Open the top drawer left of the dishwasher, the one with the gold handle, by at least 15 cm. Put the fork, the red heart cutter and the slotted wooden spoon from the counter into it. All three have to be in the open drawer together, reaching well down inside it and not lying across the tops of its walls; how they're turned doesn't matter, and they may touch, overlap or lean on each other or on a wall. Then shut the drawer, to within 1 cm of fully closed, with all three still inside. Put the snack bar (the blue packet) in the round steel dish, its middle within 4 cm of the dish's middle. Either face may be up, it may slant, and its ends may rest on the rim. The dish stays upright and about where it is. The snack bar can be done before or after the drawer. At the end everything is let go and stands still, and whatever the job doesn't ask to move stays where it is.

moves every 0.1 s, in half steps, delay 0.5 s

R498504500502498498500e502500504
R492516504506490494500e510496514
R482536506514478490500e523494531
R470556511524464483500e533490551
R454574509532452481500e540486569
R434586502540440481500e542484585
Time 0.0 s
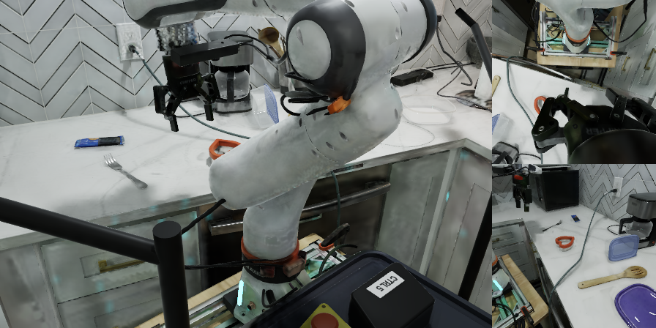C529 R473600473515597483422501438088e539528393

R416592490544430485500e536482597
R401594474546420489500e528482605
R391592452544412495500e516482608
R388588429540408501500e506484604
R394582408534408505500e496486596
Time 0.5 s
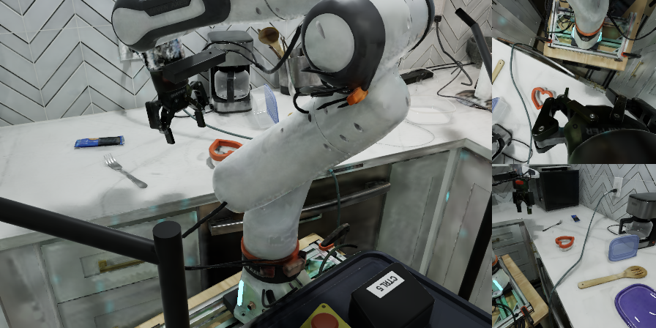C529 R469607473524597496436513425088e543526400

R408576396528412507500e490488584
R426566396520422510500e486490570
R446554409514436508500e485492554
R466536435508456506500e491496538
R481520466504476506500e495498522
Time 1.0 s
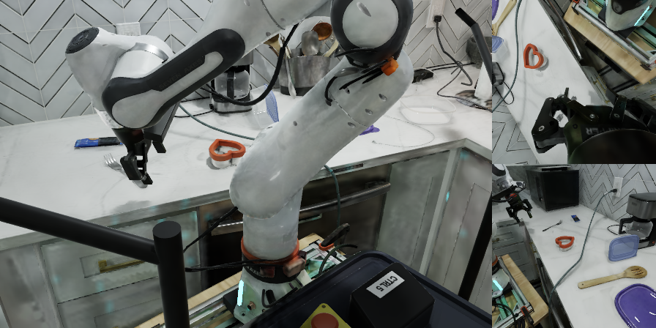C529 R450624466520591535484539409088e547523418

R490508488502490504500
R492502500
R494502502
R494502502
R494502502
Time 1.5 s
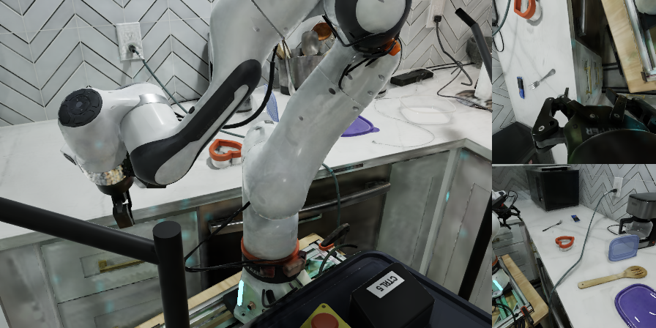C529 R438635447497586550524549416088e544521429

R496502500
hold
hold
hold
hold
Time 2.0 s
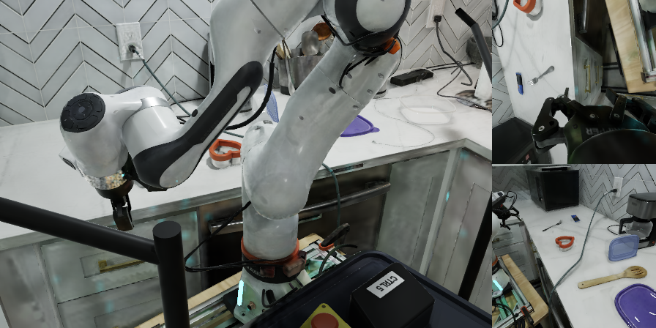C529 R437635447496586551525550417088e544521430

hold
R502528504502498500460
R504556508506496502460
R510606516514494500460
R515644524518494500460
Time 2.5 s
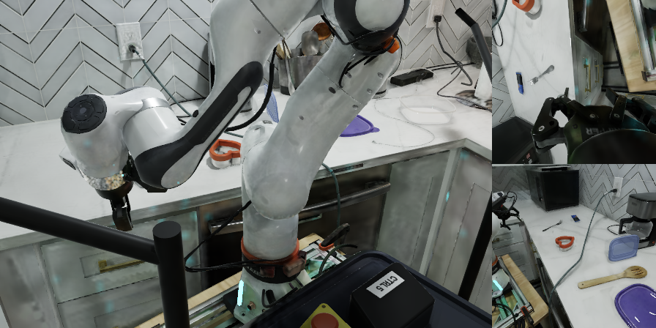C529 R437635447495586551524550417088e544521430

R517666528522494497463
R517674526520496494472
R509660526514498494481
R497642528506500494491
R481614532502502494500
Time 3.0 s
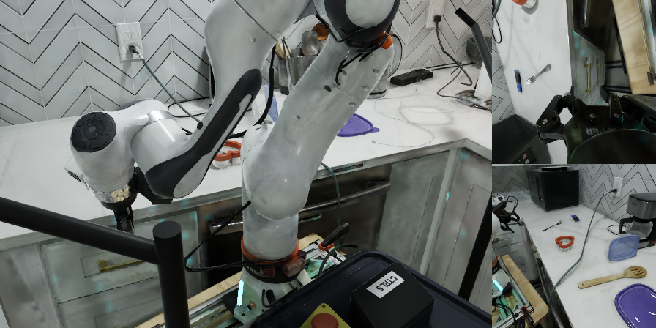C529 R437643448491584554525554420061e537519429

R475594539
R473572539
R475558541
R479546532
R483540524
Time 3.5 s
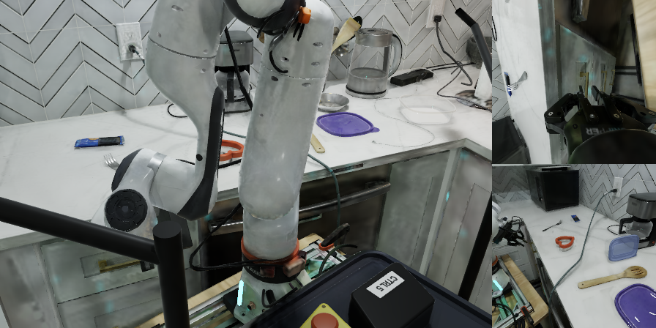C529 R442669454489576564529564429028e504516427

R484528516
R486518512
R486508512
R486502512
R486500514
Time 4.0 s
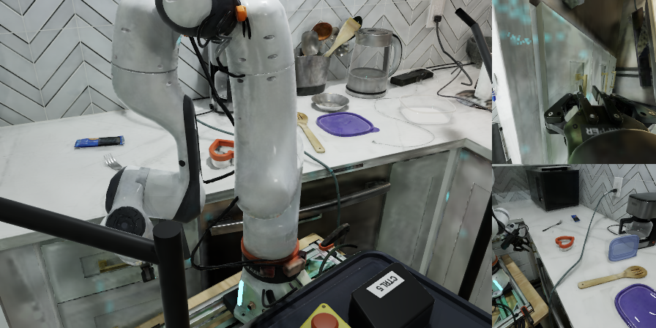C529 R440681460490577563530563428029e483521432

R486502514
R488502512502502502471
R492502510502502500471
R498500504502500500475
R500498498500500500484
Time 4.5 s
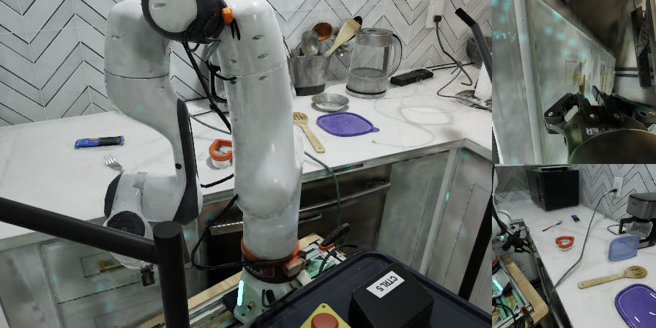C529 R440684460491578562530562427029e479523433

R504500494500500500489
R504502494500500500489
R513500468496498500489
R525500439492496500490
R540500401486494502490
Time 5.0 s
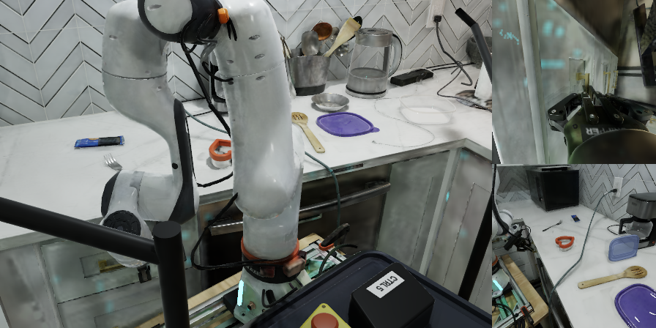C529 R438685462491577563528563428012e478524434

R557500363480492502490
R568498332476490503490
R574498316472490503490
R576498314472492501490
R572498320474494499490
R562498347478496499490
R551498373482496498490
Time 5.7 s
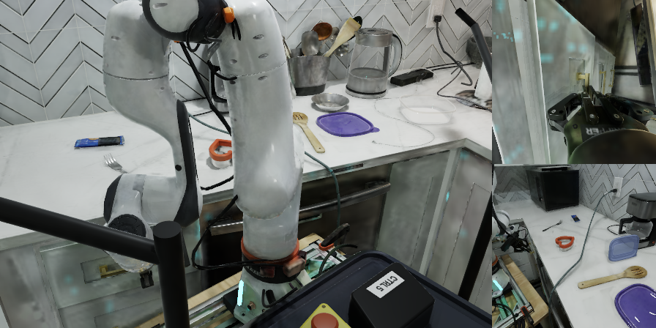C529 R441685455489578562529562427012e479523432

R540498403486496500490
R532498421488498500490
R525498443490498500490
R519498456490498498490
R515498466492498498490
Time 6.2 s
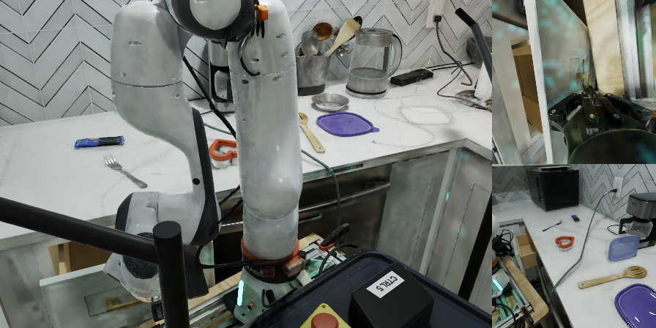C529 R451685429487584553531555422011e485521423

R513498470492498498490
R513498470492498498490
R513498470492498498490
R513498470492498498490
R513498470492498498490
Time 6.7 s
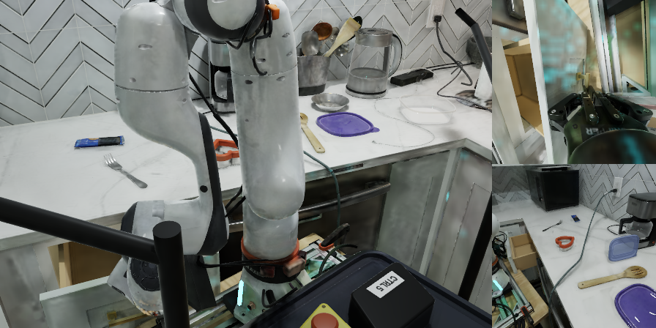C529 R454685421486585552531553421011e487520420

R506498482492498498514
R498498496492498498510
R498498496492498498510
R498496500494498498500
R500476486496500496500
R499454470498502494500
R491422462496504492500
R479394458496504496500
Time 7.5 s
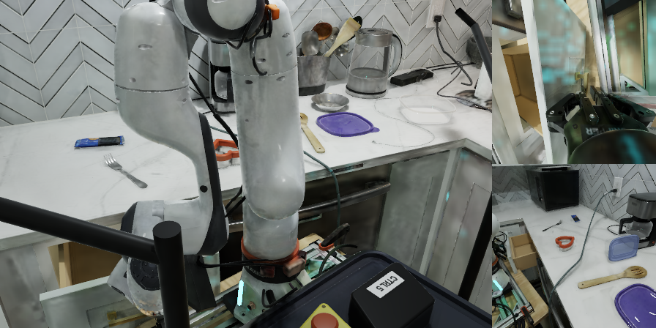C529 R454685421487585551531552421021e487520420

R459356471492504500500
R448330485490506502500
R442318517486512504500
R443318543484516504500
R456342583480528506500
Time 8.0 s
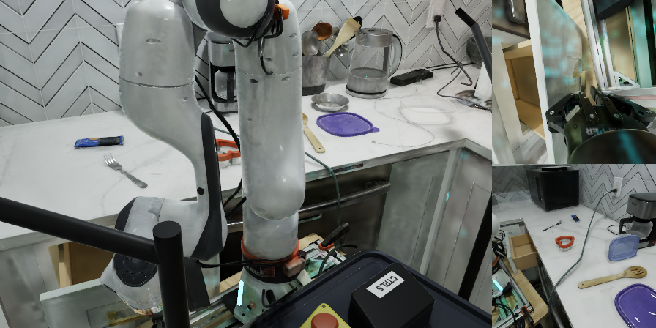C529 R454681417494587549529549418021e494519420

R468366609476538509500
R481392630472544509500
R485408642470548509500
R485416644470548509500
R483422642470548511500
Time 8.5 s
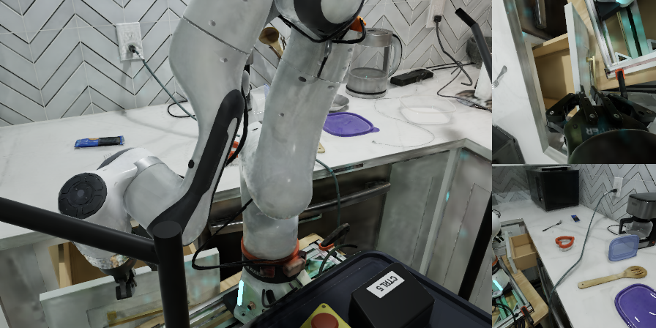C529 R442654419498589545519545413021e524516424

R479432643470550511500
R475440643470550511500
R471456647470550509500
R465472649470548509500
R457490651470548507506
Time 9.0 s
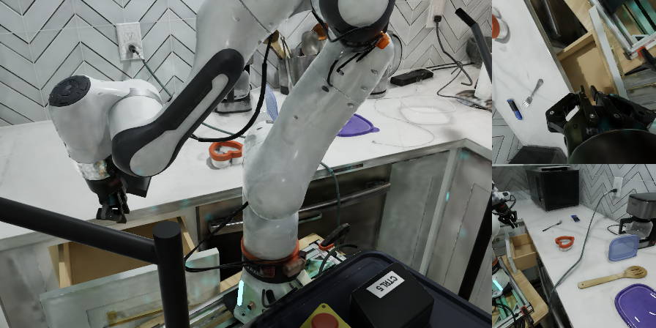C529 R435636446503594533487533406021e539519428

R450504653470548509506
R443512641472544509507
R441514631476538509500
R446512599482528508500
R452508571486518506500
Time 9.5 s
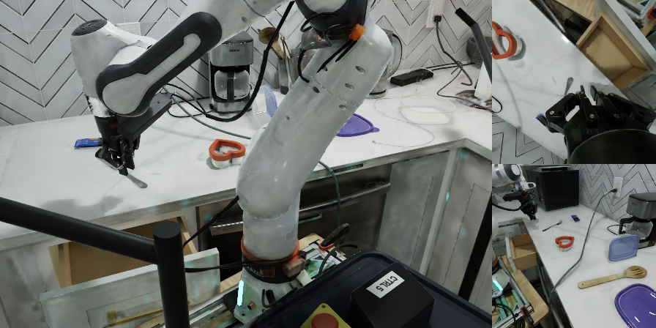C529 R432626477503598517452516414022e535518430

R461504537490508506500
R470500513492500506500
R476496497494496506500
R482494488494496508500
R484492486494494508500
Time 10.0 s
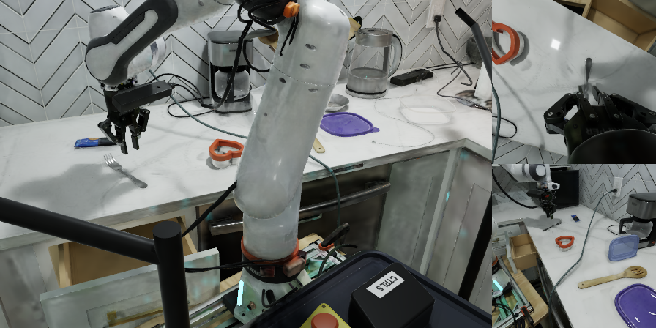C529 R427628505502600502427503432030e516516437

R484492486494494508500
R486492488496496506500
R490494490498496504500
R494496492
R496498492
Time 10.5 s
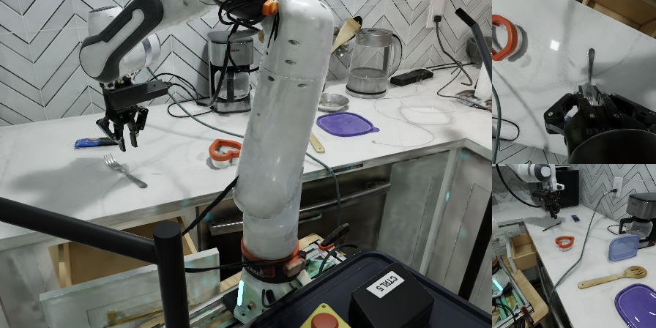C529 R425628508503600501425503433030e510516439

R498498494
R500498496
hold
hold
hold
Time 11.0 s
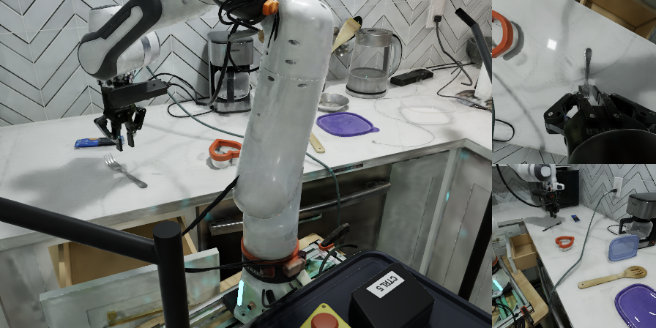C529 R423628507500600500427500432030e510516439

R502502498
R502502498
R502502498
R502502498
R502502498
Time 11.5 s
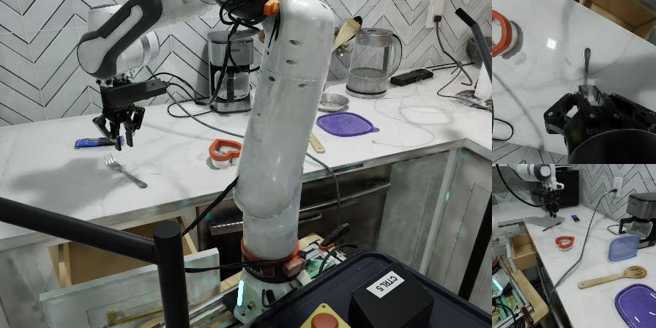C529 R423627506500600500427500431030e510516439

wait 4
R502526492
R504550486
R503576478
R503592476
R502582484
R498568494
R496548502
R494534508
R494526508
R494522508
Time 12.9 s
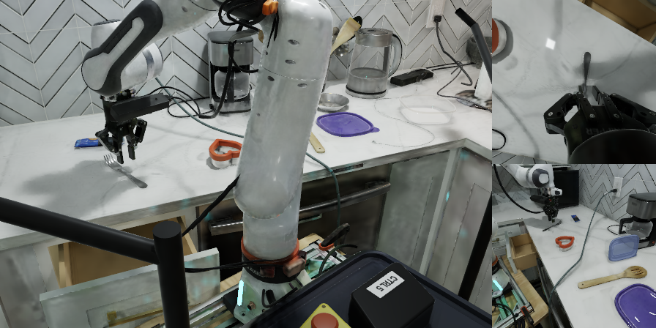C529 R424637502499600500428499431030e509516439

R494522508
R494522508
R496520508
R496520508
R496516508500500500471
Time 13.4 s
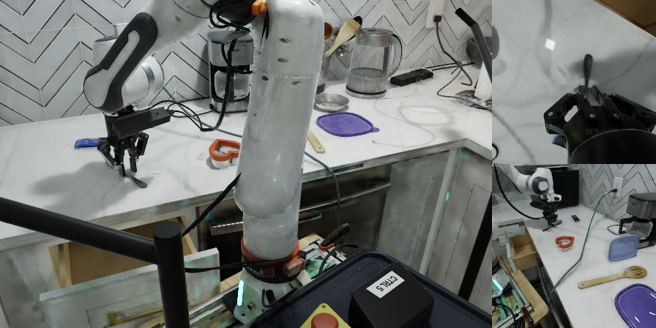C529 R424644501500600500427500431030e505517440

R496512508500500500471
R496508508500500500474
R496506506498500500483
R496504506498500498492
R498504506500500498493
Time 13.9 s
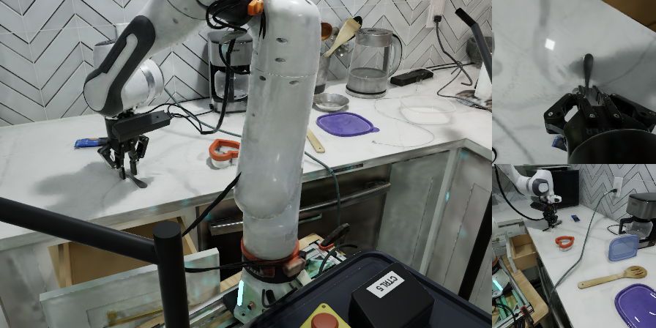C529 R424646501500600500427500432028e504517440

R498484506500500498493
R498466506
R498442506
R500422506
R502424506
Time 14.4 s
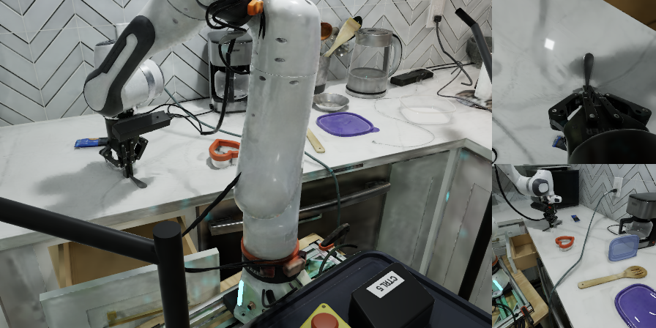C529 R424646501499600500427499432008e504517440

R506436506
R508458506500500494493
R508476506502500492493
R506486508502502492493
R506492508502502492493
R506492508502502492493
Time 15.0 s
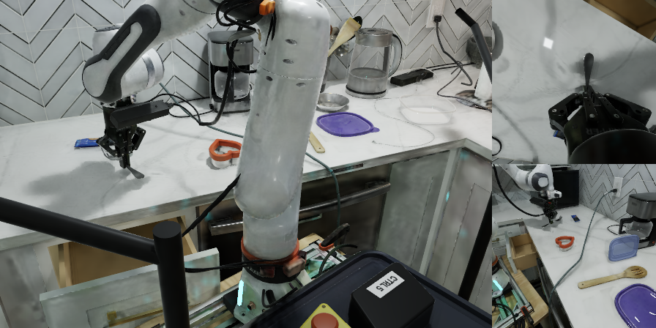C529 R423637501497600499427497432008e509516439

R506492508502502492493
R504492508502502494493
R500494508
R500498506
R500502504
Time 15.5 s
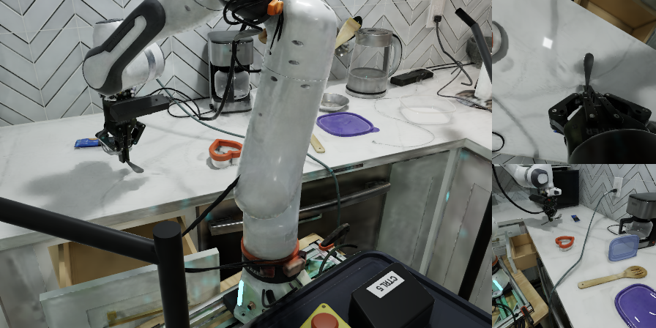C529 R423634501496600499427496431008e512516439

R500504502
R500506502
R500504504
R500504504
hold
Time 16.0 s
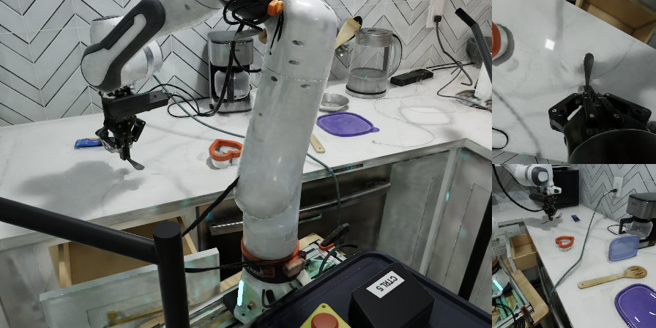C529 R423633502499600499427499432008e512516438

hold
hold
hold
R503498470500518500493
R509498442500538500493
R516496392500568500493
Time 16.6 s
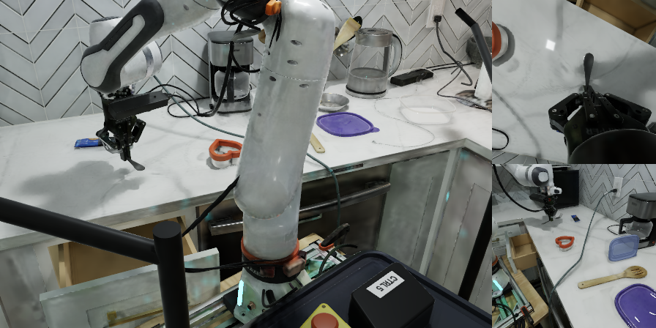C529 R424633502500600499426499432008e511516438

R522496399500558502493
R533490369498574502493
R543488355498588504493
R541488379498572504493
R543490361500582504493
R546490347498596504493
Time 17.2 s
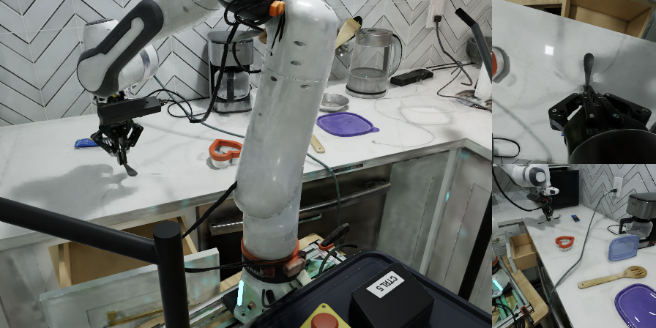C529 R422634495501600500414501448008e512516437

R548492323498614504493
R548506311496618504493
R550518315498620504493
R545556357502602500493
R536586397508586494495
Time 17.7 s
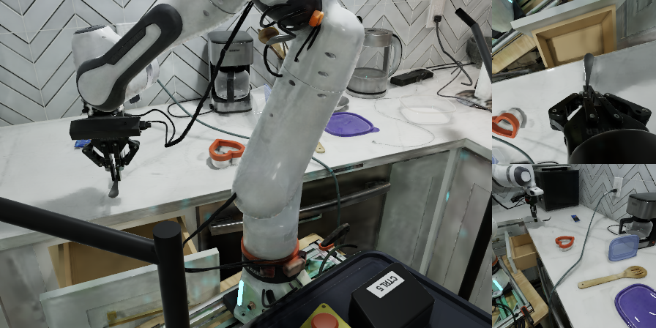C529 R425633474501600501400501494008e524516430

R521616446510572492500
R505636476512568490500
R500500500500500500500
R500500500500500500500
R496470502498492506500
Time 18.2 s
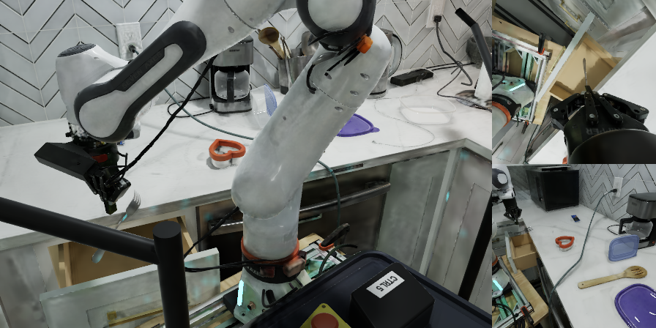C529 R430636443503600503419501558000e533518420

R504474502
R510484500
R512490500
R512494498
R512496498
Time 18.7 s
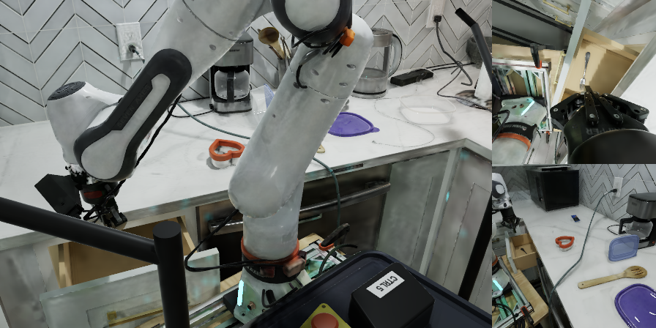C529 R431648438508599507434500575001e524517419

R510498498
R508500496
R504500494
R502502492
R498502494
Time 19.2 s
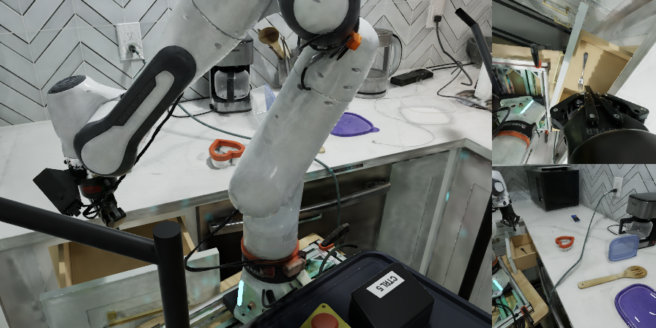C529 R431645439507599508433498575001e527517418

R498502496
hold
hold
hold
R500516506498484500528
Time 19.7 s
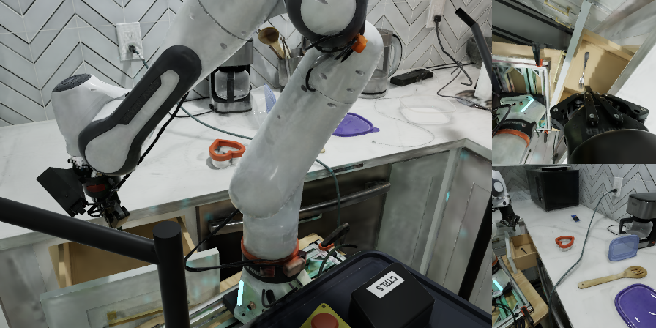C529 R432645439506600507433499574001e529517418

R502530510496466502528
R504556518490436506525
R505578524486416508516
R505592526488416508508
R505598524490424508500
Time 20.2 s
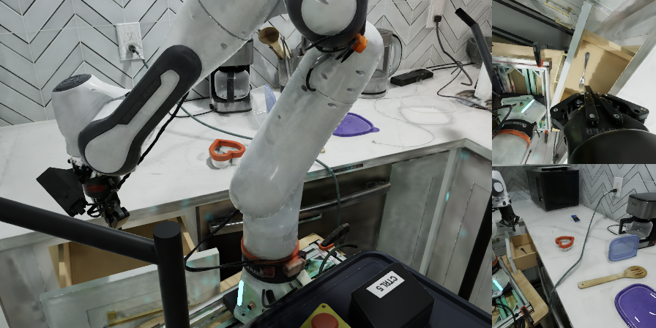C529 R433645438506600507432499574002e529517418

R498604516496446506500
R494610512500464502500
R490616508502478500500
R488620508502482498500
R486618510502510498500
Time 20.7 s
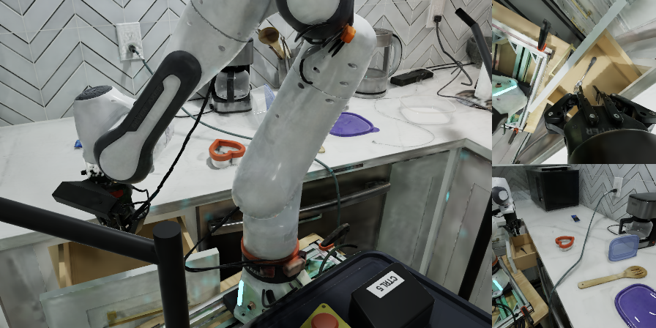C529 R434654441501600500409501541029e525516423

R484614514502536498500
R478596517500554498500
R476580515500562498500
R476554511500546500500
R478534505500530500500
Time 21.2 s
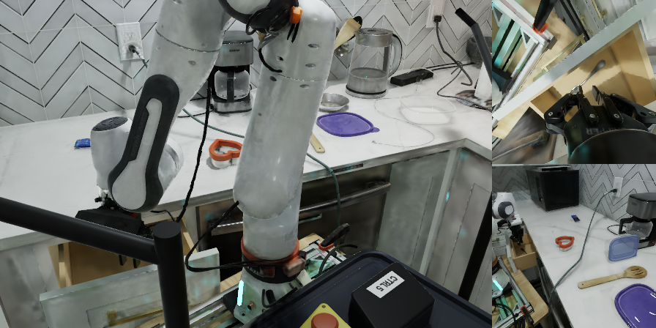C529 R435672443499600499403499524029e505516430

R482520500500516502500
R484512496500510502500
R486508496502508504500
R486508494502506504500
R490508494
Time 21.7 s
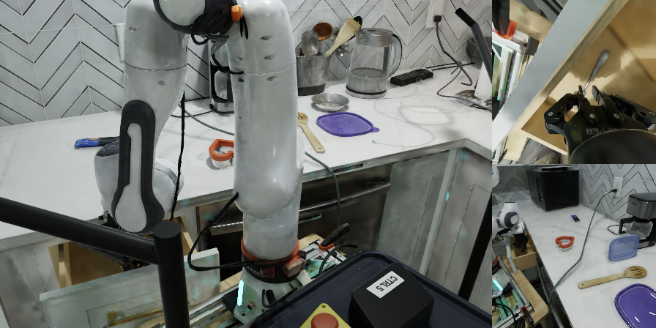C529 R435685445500600499413501548029e485521435

R494508496
R496504500
hold
hold
hold
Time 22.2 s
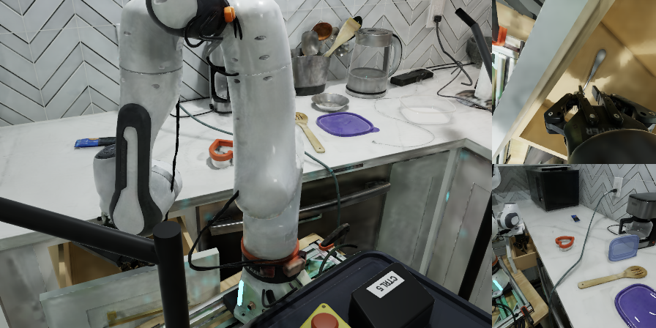C529 R434686445499600499415500553029e482522435

hold
hold
hold
R500512500500502498500
R496526500500504496500
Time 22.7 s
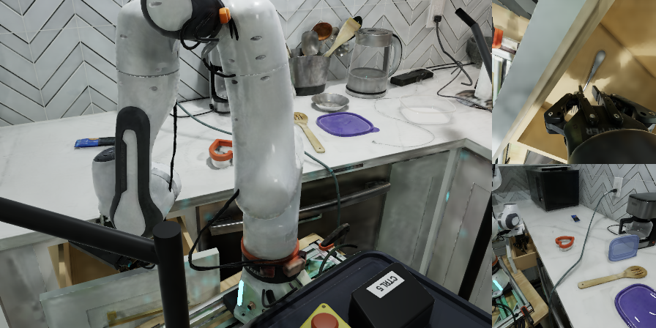C529 R433687445499600500416499554029e480523436

R496534500
R496538500
R498536500
R498532500
R498526500
R498522500
R498518500
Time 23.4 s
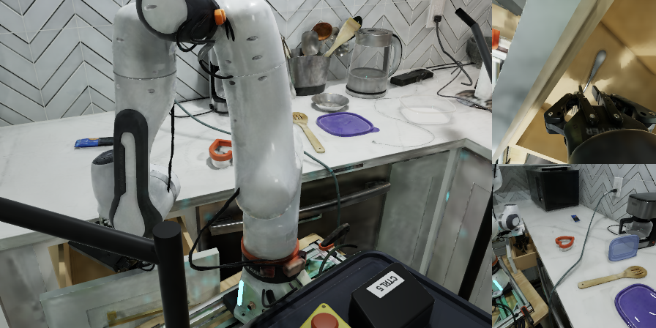C529 R433689445500600500416500554029e478524436

R498518500
R498516500
R498514500
R498510500498500500471
R498508500498500500471
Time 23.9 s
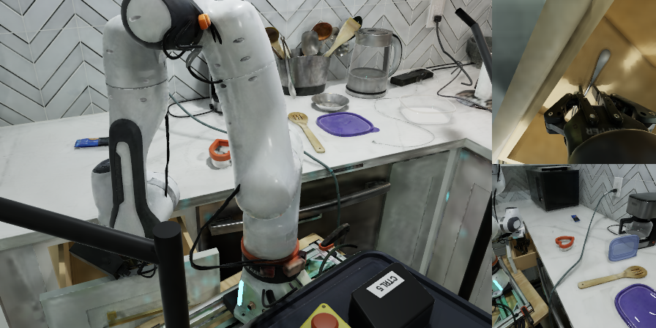C529 R433694445501600500416501555029e472527437

R500506500498500500474
R504500498498500500484
R504498498498500500493
R504498498498500500493
R504496498498500500493
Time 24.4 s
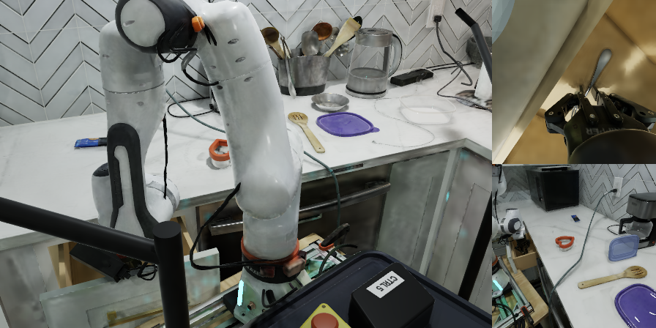C529 R432696445500600500416500555021e470529437

R504496498
R504474498
R504454498
R504442498
R510436498
R516448498
R520462496
R522476495
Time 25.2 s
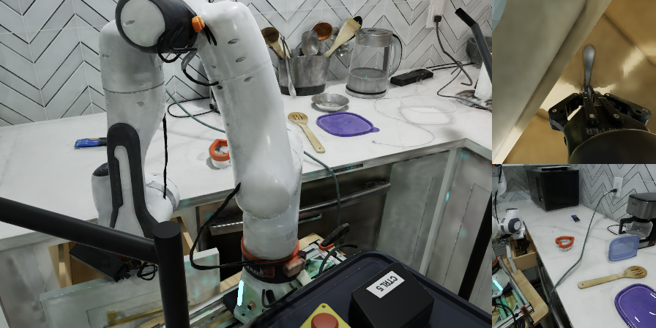C529 R432695445500600500416500555007e471528437

R522484495
R520488498
R518488498
R514488498
R508490500
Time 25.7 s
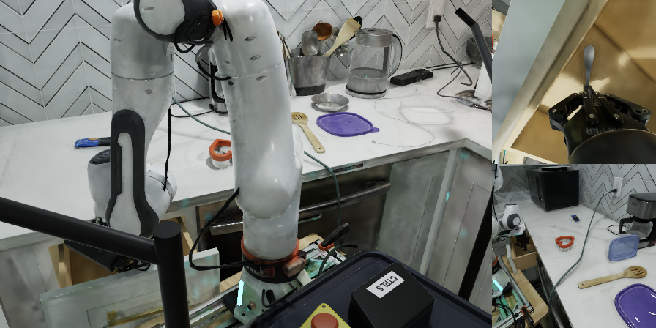C529 R430688446498600500416499555007e478524436

R504492500
hold
hold
hold
R500504500
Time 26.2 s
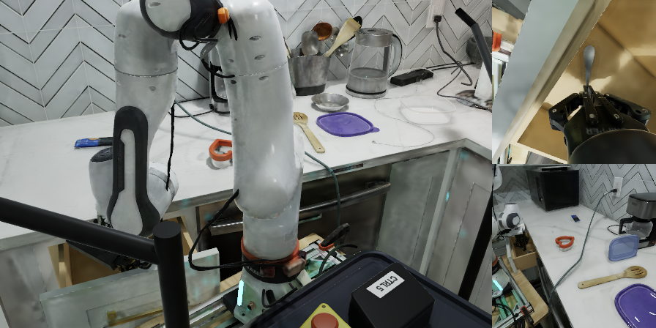C529 R432687445500600499417501555007e480523436

R500504500
R500504500
R498504500
R498504500
R498504500
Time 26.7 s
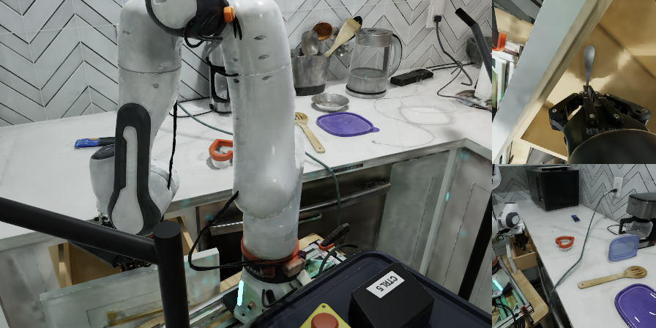C529 R433686445500600499416501555007e482522436

R498504500
R498504500
R498504500
R498504500
R498502500
R496502500
R496500500
R494500500
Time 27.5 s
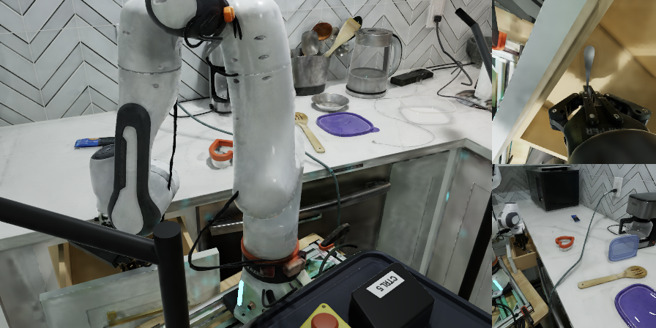C529 R433686445500600499416501555007e482522436

R494520502502496500493
R494538502502494500493
R496548502502494500493
R496552502
R496538504
R494524504
R494512504
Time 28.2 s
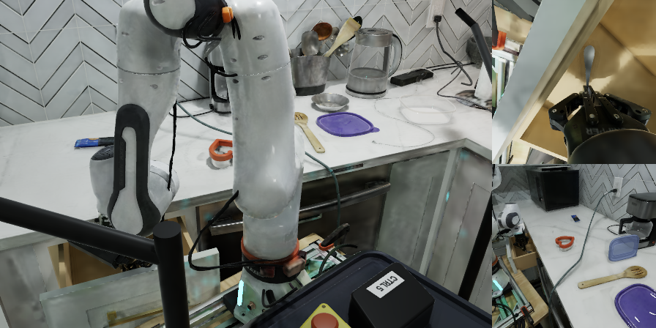C529 R433687445501600499416501554007e481523436

R494504504
R496500504
R496498504
hold
hold
